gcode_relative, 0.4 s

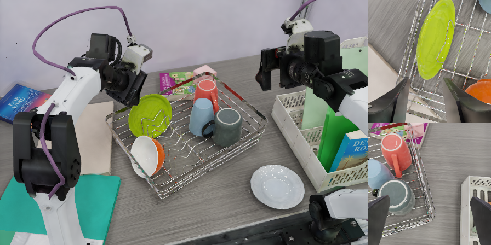R 323 -266 299, 92 9 -37, 10 -100 0, 92. L 432 102 201, 49 -54 -69, -79 -61 -9, 36. Camera -348 148 890, 67 -17 -72, -24 -97 0

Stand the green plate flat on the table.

T2 G91 G1 X7.2 Y-2.2 Z-11.6 A0.5 B-0.4 C-0.7 S36.5
